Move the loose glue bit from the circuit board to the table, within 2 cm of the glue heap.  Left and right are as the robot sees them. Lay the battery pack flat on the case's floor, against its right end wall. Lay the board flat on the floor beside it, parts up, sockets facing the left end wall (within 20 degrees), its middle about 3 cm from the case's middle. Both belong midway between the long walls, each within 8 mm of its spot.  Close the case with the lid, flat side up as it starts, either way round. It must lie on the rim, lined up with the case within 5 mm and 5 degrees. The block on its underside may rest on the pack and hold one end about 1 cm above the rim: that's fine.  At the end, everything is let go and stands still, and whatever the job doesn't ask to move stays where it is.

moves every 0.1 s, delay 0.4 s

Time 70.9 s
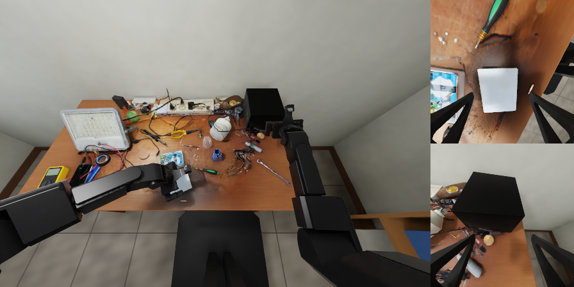C560 R575627352509552585599487498099e580607235 L460656290526596509536499407100e388572252

L494502503
L496501502
L498501501
L498500501
hold
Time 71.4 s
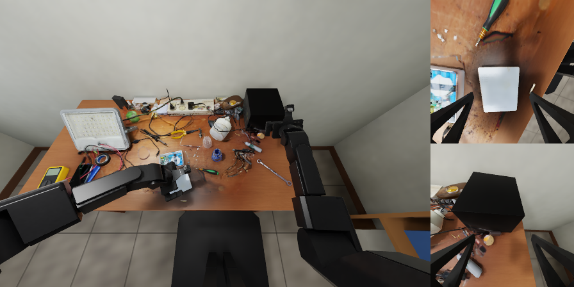C560 R575627352509552585599487498099e580607235 L459657290525596509536500407100e388572251

hold
hold
L497506499499499501500
L495512498
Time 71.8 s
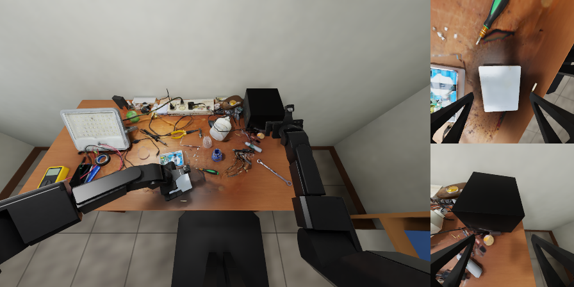C560 R575627352509552585599487498099e580607235 L459658290525596509536500407100e388572251

L494515498499498501500
L497510497
L501507498
L503507499
L503509499
L503509498
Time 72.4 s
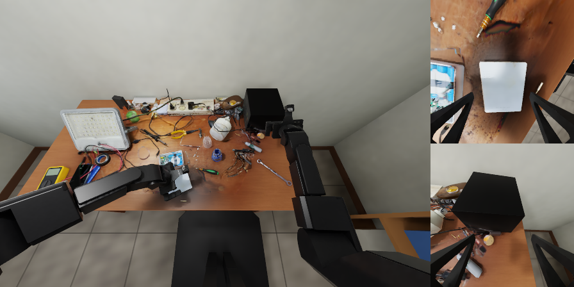C560 R575627352509552585599487498099e580607235 L456661290523597510539500408100e389573251

L503509498
L504509498500501499500
L503506498
L502503496
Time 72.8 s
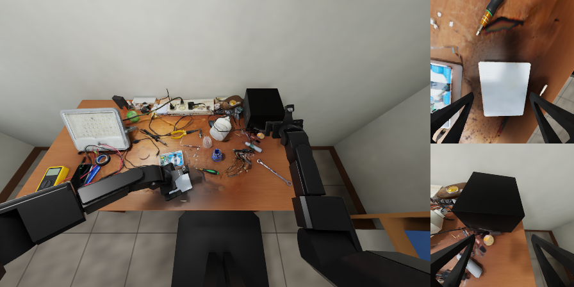C560 R575627352509552585599487498099e580607235 L456663291523597510539500408100e390574251

L502502497
L502502496499501500495
L502501497499501500495
L503501497499500500490
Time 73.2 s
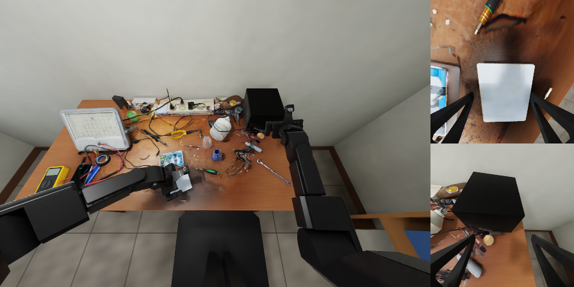C560 R575627352509552585599487498099e580607235 L457665291524597511539501408100e391575252

L503501498500500499490
L502500498500500499490
L500500499500500500490
L500500500500500500493
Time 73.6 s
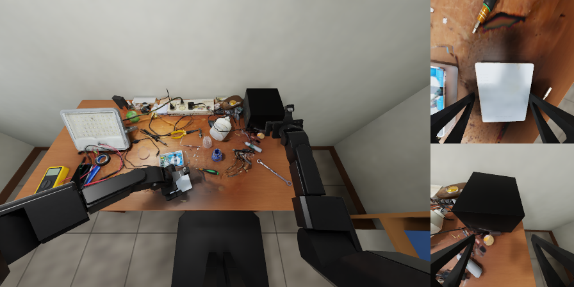C560 R575627352509552585599487498099e580607235 L457666291524597510539500408093e391575252

L500500500500500500494
L500500500500500500495
L500500500500500500495
L500500500500500500505
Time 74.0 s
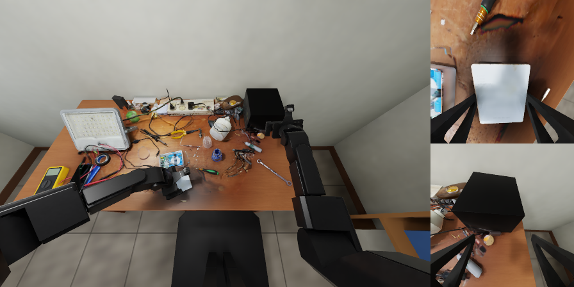C560 R575627352509552585599487498099e580607235 L457666290524596510539500408082e391575252

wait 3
L499493502
L499485505501500500500
L500464508503501499500
L503445511505501497500
L495444529506500498500
L487452546505500501500
L482471553504500503500
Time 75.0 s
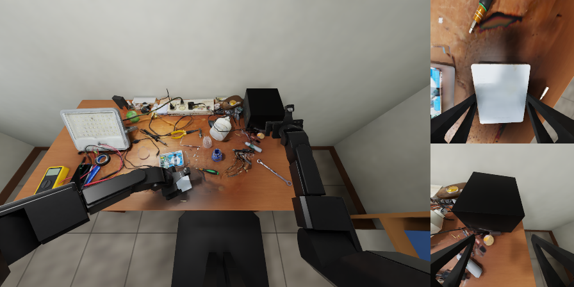C560 R575627352509552585599487498099e580607235 L457664289523597509538499408082e390574252

L481486550503501503500
L478498543500500503500
L481499542500501503500
L486497540501503502500
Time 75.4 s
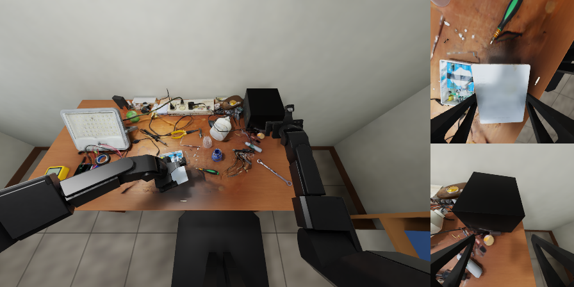C560 R575627352509552585599487498099e580607235 L455649297523597510536501407082e386568254

L489497534501503501500
L489498527501502502500
L491499520
L497502513500502500500
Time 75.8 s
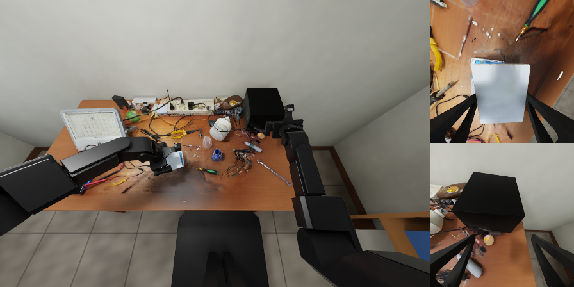C560 R575627352509552585599487498099e580607235 L448647312519598509532503405082e387564261

L500506507500504499500
L500506506501503500500e506506503
L500505505501502500500e504505501
L502503506501501498500
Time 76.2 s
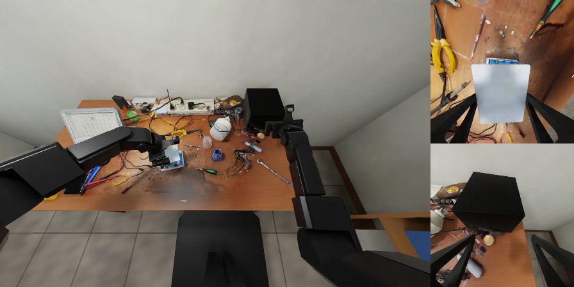C560 R575627352509552585599487498099e580607235 L444648319518598508529503404082e389563266

L501505503500502499500
L500506502500502499500
L501503503
L500501503
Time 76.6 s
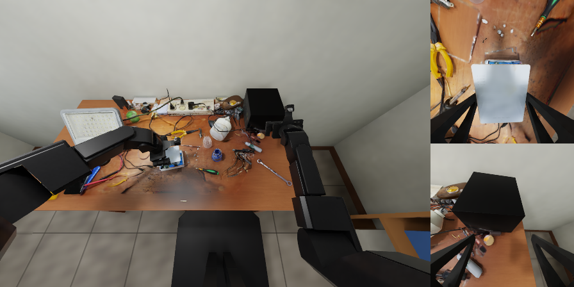C560 R575627352509552585599487498099e580607235 L445651320519598508524503403082e391565268

L500499503
L500498503
L500498503
L500498503
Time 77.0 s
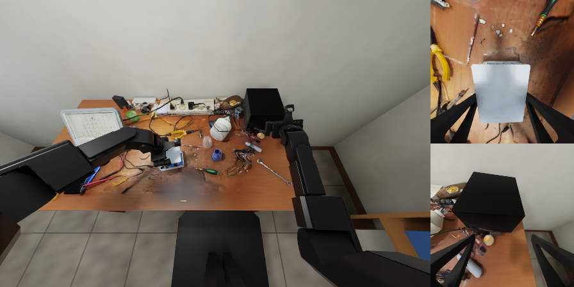C560 R575627352509552585599487498099e580607235 L445653320520598507522502403082e392566269

L500499502
L500499502
hold
hold
L500498501
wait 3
L500505499499500501500
L500509498
L500512497
L499510495498500500500
L498510496
L499510498
L499510499500501501500
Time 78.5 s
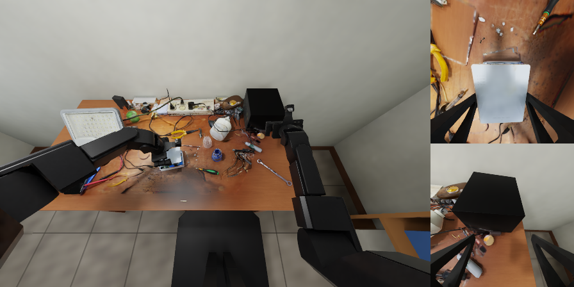C560 R575627352509552585599487498099e580607235 L445655321520598507522502402082e393566269

L500509498
L500509498
L500507498
L499505498
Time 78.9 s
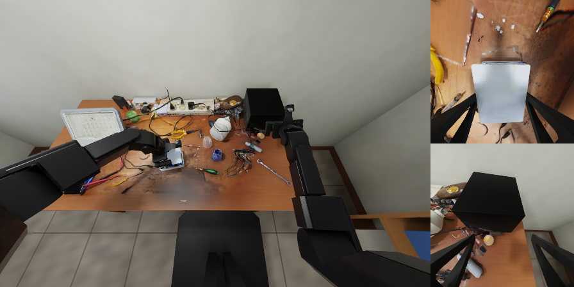C560 R575627352509552585599487498099e580607235 L445657321520598506522502402082e394567270

L499503497
L499503497
L499503497
L499502498
